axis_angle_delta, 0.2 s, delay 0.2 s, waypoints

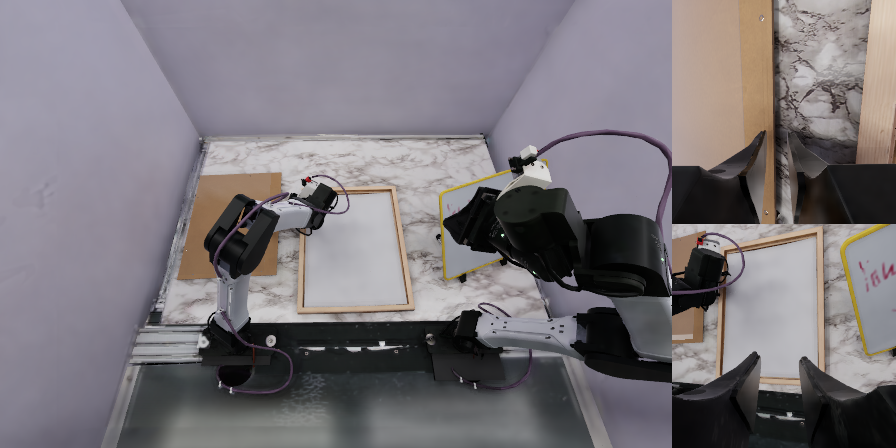R 157 -188 385, 81 21 -54, 2 -94 -33, 34. L 389 210 22, 61 54 -58, 4 -76 -65, 18. Camera -112 42 853, 49 -1 -87, -1 -100 0

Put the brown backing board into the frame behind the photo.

right position: 0.0 0.0 0.0; rotation: -0.35 0.87 0.35 0.5
left position: -0.4 1.3 -0.3; rotation: -0.55 0.56 -0.62 1.6; gripper: 1.8
